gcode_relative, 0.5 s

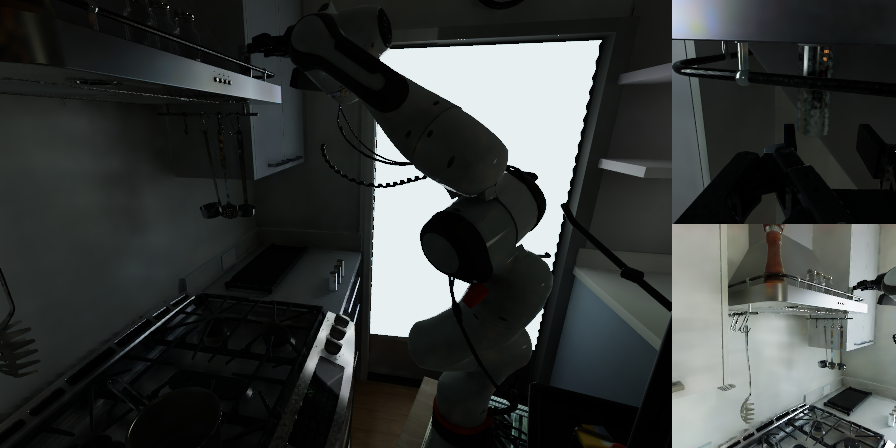R 557 -7 865, 100 -6 0, 6 100 0, 49. Camera -59 660 694, 49 -82 -30, -86 -51 0

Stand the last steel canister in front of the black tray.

G91 G1 X50.1 Y-5.0 Z-0.4 A0.0 B0.0 C0.0 S44.2
